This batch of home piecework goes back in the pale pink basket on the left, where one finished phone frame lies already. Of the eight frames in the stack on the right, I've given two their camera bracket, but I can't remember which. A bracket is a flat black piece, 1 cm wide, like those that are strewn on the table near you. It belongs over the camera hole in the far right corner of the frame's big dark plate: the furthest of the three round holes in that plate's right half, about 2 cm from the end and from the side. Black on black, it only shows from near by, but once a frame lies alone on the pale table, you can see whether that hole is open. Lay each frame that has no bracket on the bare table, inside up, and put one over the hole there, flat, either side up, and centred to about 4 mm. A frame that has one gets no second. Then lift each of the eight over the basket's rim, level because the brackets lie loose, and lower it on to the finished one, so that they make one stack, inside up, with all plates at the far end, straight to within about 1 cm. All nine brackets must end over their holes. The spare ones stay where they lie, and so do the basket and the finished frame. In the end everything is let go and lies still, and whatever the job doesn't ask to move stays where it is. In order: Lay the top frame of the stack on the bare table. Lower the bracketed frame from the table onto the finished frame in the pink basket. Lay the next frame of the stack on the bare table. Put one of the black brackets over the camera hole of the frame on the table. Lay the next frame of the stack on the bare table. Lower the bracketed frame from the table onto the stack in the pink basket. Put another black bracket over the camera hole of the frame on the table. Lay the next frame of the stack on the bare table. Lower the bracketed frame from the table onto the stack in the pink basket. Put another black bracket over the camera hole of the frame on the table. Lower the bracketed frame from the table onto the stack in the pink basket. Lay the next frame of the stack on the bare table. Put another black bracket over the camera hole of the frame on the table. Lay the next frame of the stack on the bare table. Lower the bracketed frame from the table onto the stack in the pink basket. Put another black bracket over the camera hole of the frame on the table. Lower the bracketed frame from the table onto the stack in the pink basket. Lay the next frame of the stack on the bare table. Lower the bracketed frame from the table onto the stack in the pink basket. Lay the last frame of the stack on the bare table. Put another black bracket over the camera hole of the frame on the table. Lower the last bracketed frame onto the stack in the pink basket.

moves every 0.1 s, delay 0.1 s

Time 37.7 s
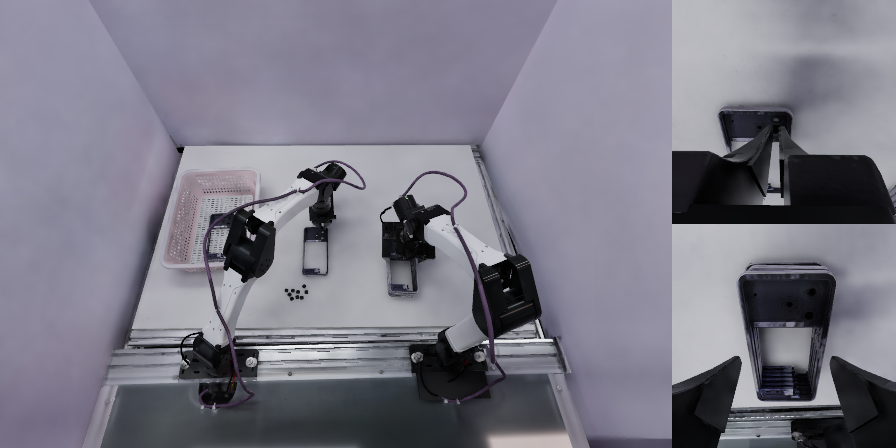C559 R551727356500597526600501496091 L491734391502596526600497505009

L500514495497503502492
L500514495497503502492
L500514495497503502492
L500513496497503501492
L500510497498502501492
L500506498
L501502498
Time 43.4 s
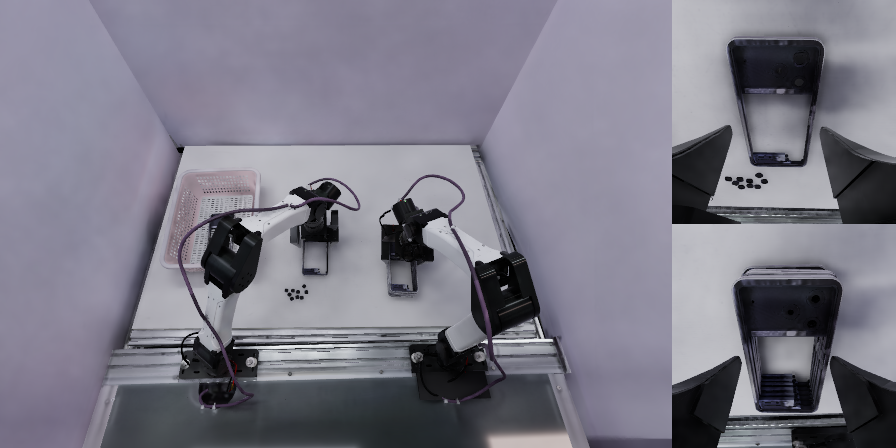C559 R551731356500596527600501496091 L486734374501597524600499502091

hold
L499501501
L498502502500501500500
L498506502
L498510501
L498513501
L497516500
L495517498
L494517496
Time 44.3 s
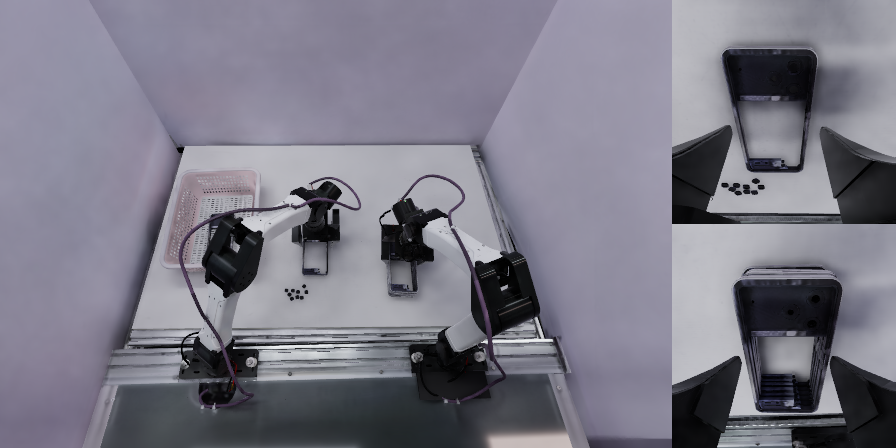C559 R551731356500596527600501496091 L487735376502597526600497502091

L492515494
L493512494
L492511493
L492510493498501502500
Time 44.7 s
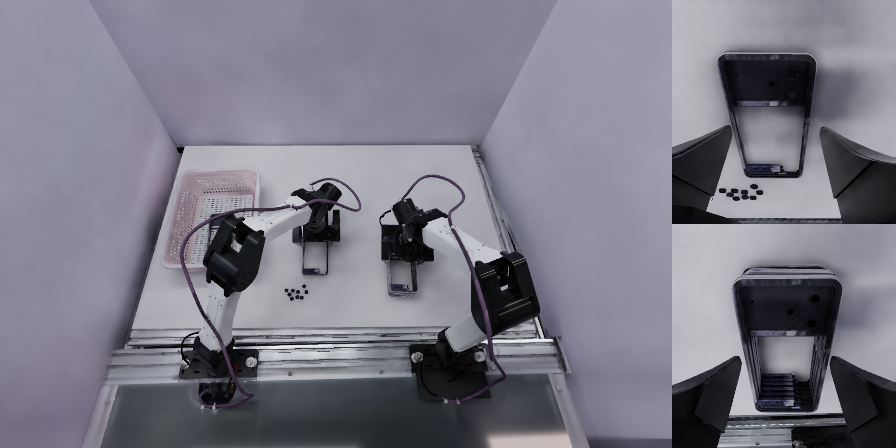C559 R551731356500596527600501496091 L487737376503597526600497502091

L492510493497501502500
L493508494
L497503497
L498501498
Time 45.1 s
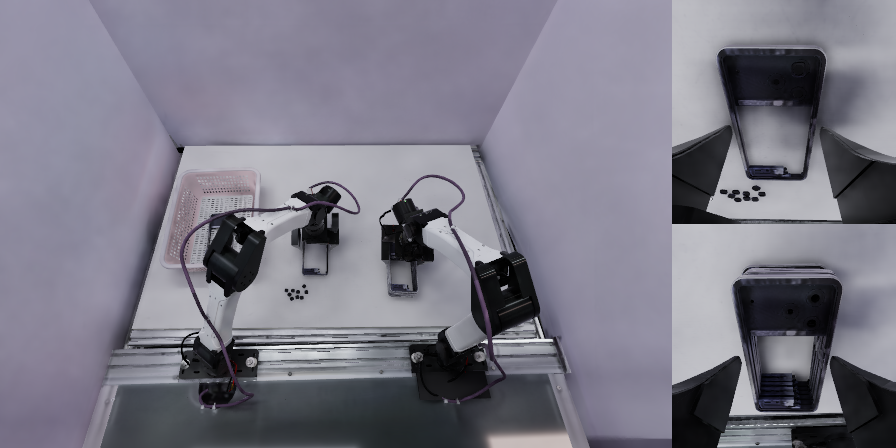C559 R551731356500596526600501496091 L486739374501597524600498502091

L498501498
L499500499
hold
hold
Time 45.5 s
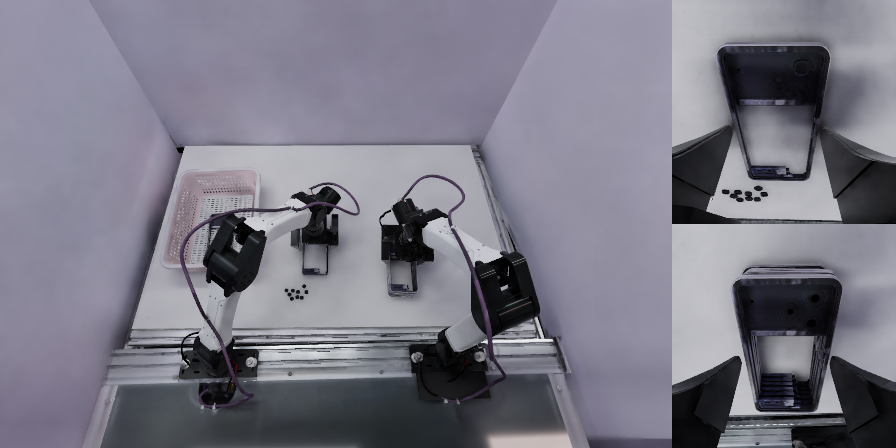C559 R551731356500596526600501496091 L486740374501597524600499501091

hold
R500500500500500500493 L500499501500500499493
R500500500500500500493 L500499501500500499493
R500500500500500500494 L501499500500500499494
hold
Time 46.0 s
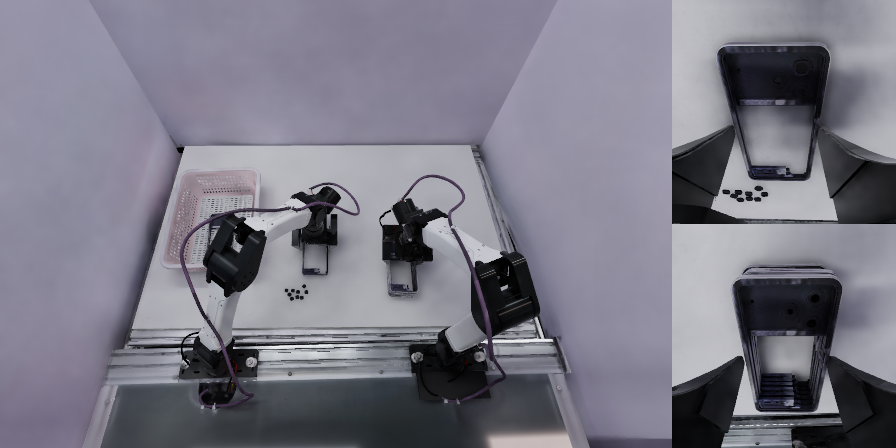C559 R551731356500596526600501496085 L486740374501597524600499501085

hold
hold
R500500500500500500494 L500499501500500499494
R500500500500500500494 L500499501501499500494
R500500500500500500495 L500499501501499500495
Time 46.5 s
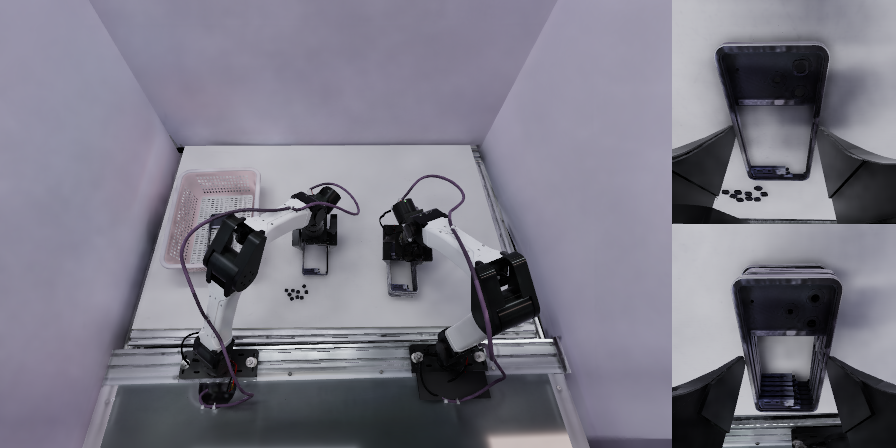C559 R551731356500596526600501496082 L486740374502597523600498501082

hold
hold
hold
R500500500500500500486 L500499500501500500486
R500500500500500500486 L500499500501500500486
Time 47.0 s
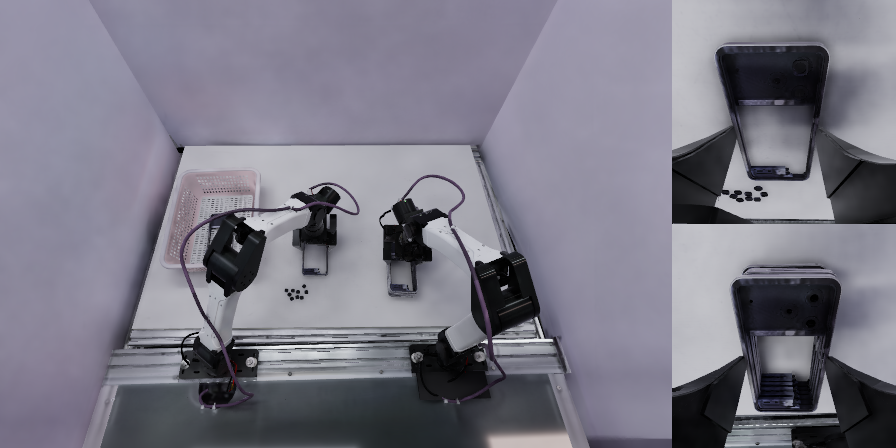C559 R551731356500596526600501496081 L486740374502597523600498501081

R500500500500500500487 L500499500501500500487
hold
hold
R500496500 L500494500
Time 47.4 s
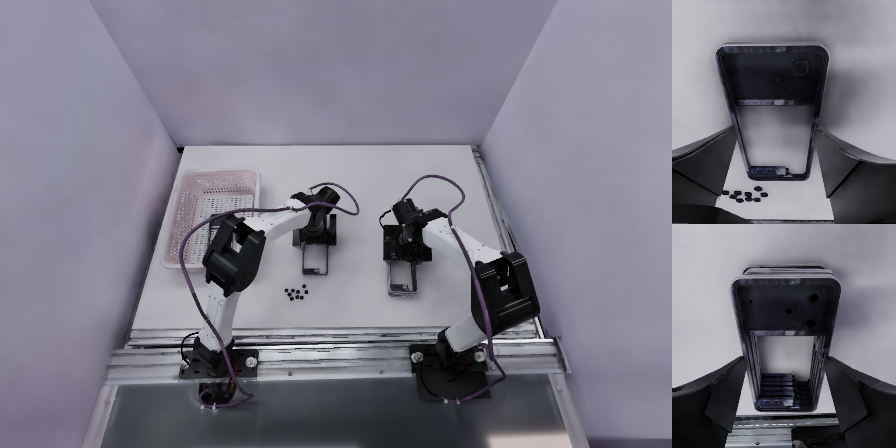C559 R551731356500596526600501496080 L486740374502597524600498501080

R500493500 L500490500
R500482500 L497470501
R500471500 L495449501
R494469503 L477425504
R489472505 L460405510502499499490
R468481508 L433404512
